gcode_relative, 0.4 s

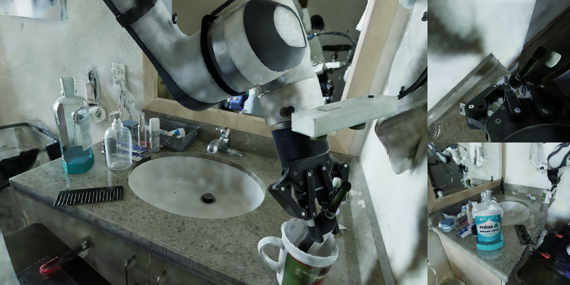R 319 -378 149, -15 -48 -86, -82 55 -17, 26. Camera -24 -376 397, 80 46 -39, 53 -84 9

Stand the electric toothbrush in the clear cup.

G91 G1 X0.0 Y0.3 Z-0.7 A0.1 B-0.2 C0.1 S52.5
